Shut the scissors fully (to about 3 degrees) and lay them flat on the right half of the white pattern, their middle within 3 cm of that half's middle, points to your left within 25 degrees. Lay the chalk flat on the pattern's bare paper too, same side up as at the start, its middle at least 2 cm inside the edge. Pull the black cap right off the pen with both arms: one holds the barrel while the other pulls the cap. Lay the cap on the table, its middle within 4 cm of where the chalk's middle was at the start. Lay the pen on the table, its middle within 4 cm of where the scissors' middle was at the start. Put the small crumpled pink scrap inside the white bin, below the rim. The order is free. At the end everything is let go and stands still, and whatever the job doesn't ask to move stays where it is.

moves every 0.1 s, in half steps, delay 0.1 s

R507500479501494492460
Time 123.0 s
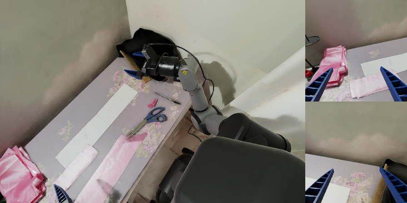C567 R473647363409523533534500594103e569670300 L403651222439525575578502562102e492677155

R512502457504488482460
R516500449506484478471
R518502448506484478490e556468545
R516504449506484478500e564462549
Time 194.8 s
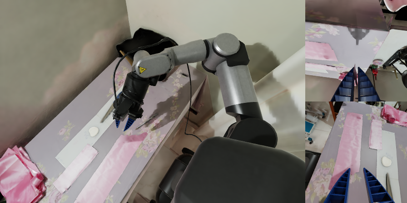C567 R468657282464571440410490543029e559599333 L417678167461586533449510414006e499624108

L486506440491494505495
L489508440492496506495
L491512439492496506495
L490512442489496506495
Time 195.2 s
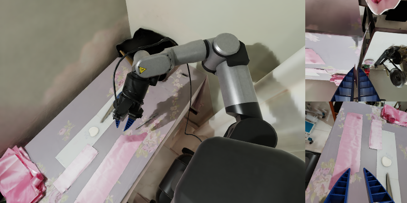C567 R468657282464571440410490543029e559599333 L414680155456586527451503413006e504625108

L491516443489496506495
L494520444492496506495e525518503
L498528446492496499495e512514503
L500530452491496492495
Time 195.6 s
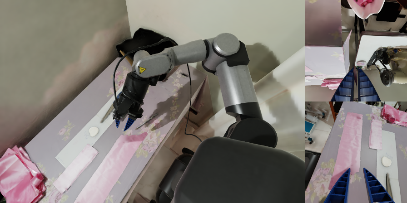C567 R468657282464571440410490543029e559599333 L413684144453586520454495412006e507626108

L500534454491498489495
L503538455493500491495
L505540458493498491495
L506540462493498491495
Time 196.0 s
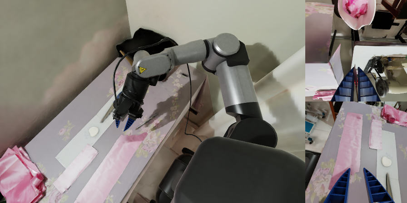C567 R468657282464571440410490543029e559599333 L414691134460590514454493411006e505626108

L501524479494500495495
L501522482496500495495
L502526480496500495495
L506528478495498494495
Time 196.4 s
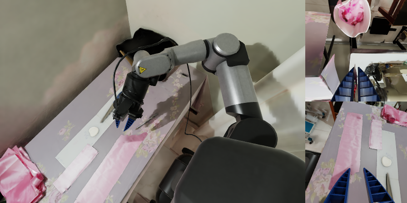C567 R468657282464571440410490543029e559599333 L414697129463592511454492411006e504626108

L502516486
L500512490498500497495
L500514490
L503514490496500498495
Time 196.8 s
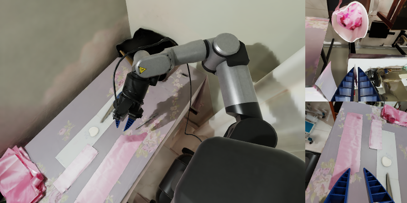C567 R468657282464571440410490543029e559599333 L415700127466594509454491411006e503626108

L503512490
L502510493
L501510492498500497495
L501510492
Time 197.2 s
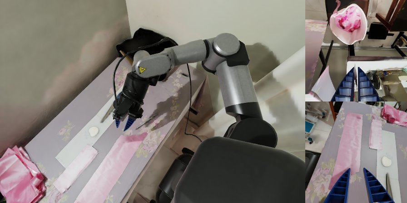C567 R468657282464571440410490543029e559599333 L415702125467594507455490411006e502626108

L499508493
L500506497
hold
hold
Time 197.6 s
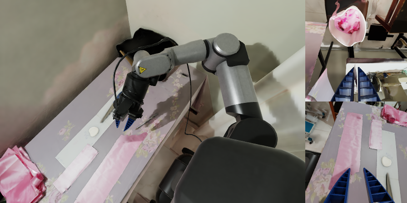C567 R468657282464571440410490543029e559599333 L415703124468594506455490411006e501627108

hold
L500522503498500497495
L500544503496500495495
L501554504495500494495
L502556506495500494495
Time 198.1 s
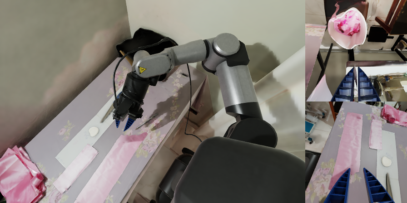C567 R468657282464571440410490543029e559599333 L415710124470595504455489412006e499628109

L501554507495500494495
L501556504495500494495
L501554504495500494495
L502554506495500494495
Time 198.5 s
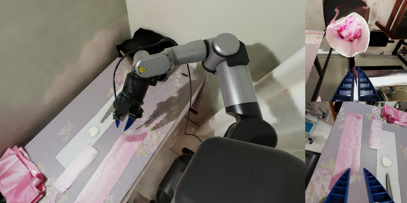C567 R468657282464571440410490543029e559599333 L416722125475597500454488412006e494633111

L499554506495500494495
L499556506495498494495
L499556506495498494495
L502556509495500494495
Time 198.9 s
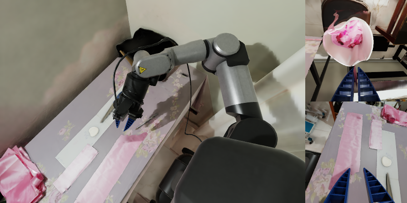C567 R468657282464571440410490543029e559599333 L416733126479598496454487412006e489638114

L501556507495500494495
L501556507497500492495
L499554506498500494495
L499552506496500495495
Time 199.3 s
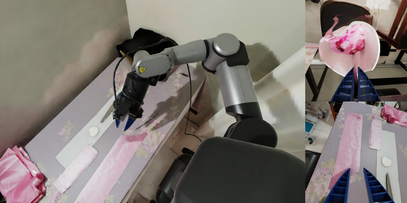C567 R468657282464571440410490543029e559599333 L416744127483598493454486413006e485645119

L501550504
L499548506
L501548502
L502548503
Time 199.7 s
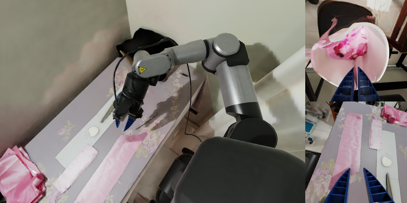C567 R468657282464571440410490543029e559599333 L416754127484598492453485413006e482651124

L501546502
L501546502
L501546502
L502548503
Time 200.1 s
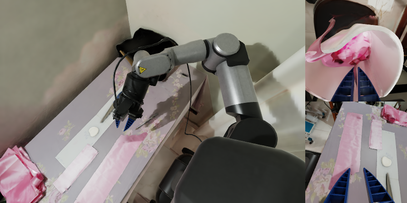C567 R468657282464571440410490543029e559599333 L416764127484598492453485413006e480657130

L500548503
L500546503
L501544504
L501544504
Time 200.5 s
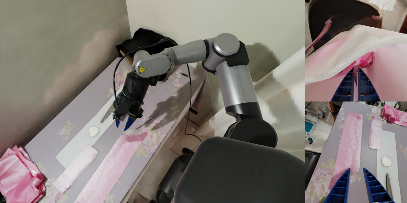C567 R468657282464571440410490543029e559599333 L416773127484598492453485413006e477661137

L501526504500498500526
L499508506501498502526
L500500500500500500518
hold
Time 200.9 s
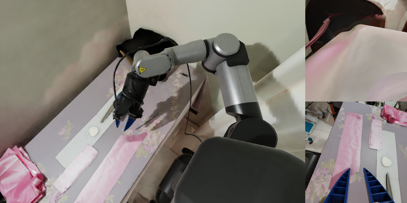C567 R468657282464571440410490543029e559599333 L416776128484598492454485413030e475663141

hold
hold
hold
hold
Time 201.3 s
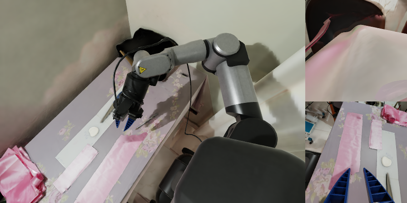C567 R468657282464571440410490543029e559599333 L416777127484598492454485413030e475663141

hold
L500472500
L500442500
L498410491
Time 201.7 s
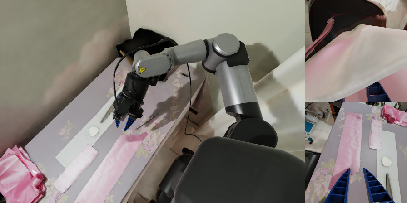C567 R468657282464571440410490543029e559599333 L416771128485599492454486412030e478660135

L501392492
L499384493
L501386494500502503500
L498398494502502506500
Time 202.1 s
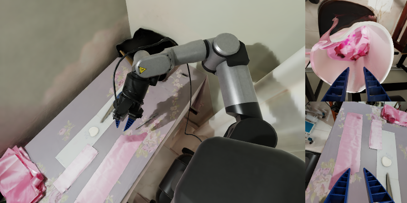C567 R468657282464571440410490543029e559599333 L416748128484598492454486412030e484649122

L497410492502502509500e523432454
L501450494501500507500e512456473
L502486496
L503500498
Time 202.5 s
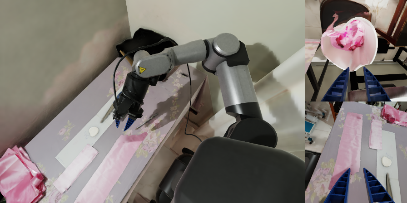C567 R468657282464571440410490543029e559599333 L416737127480598493454485412030e487640116

hold
hold
hold
hold
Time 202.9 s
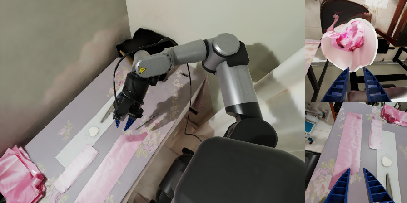C567 R468657282464571440410490543029e559599333 L416737127480598493454485412030e487640116

hold
hold
hold
hold
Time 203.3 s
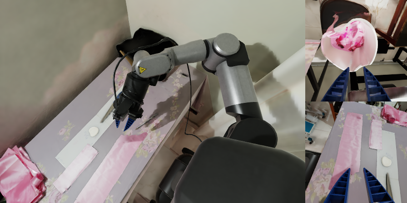C567 R468657282464571440410490543029e559599333 L416737127480598493454485412030e487640116

hold
hold
hold
hold
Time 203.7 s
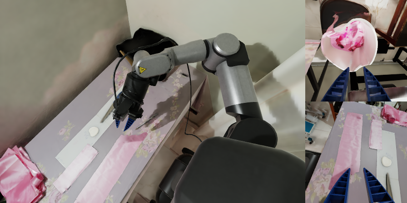C567 R468657282464571440410490543029e559599333 L416737127480598493454485412030e487640116

done
